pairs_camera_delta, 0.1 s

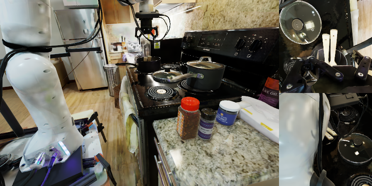R 48 -333 819, 3 89 45, -100 0 7, 88. Camera 354, -6 -89 -45

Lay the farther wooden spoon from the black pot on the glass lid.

position x=+22 y=-11 z=+38 rotation rx=-0.2 ry=-2.6 rz=-2.9
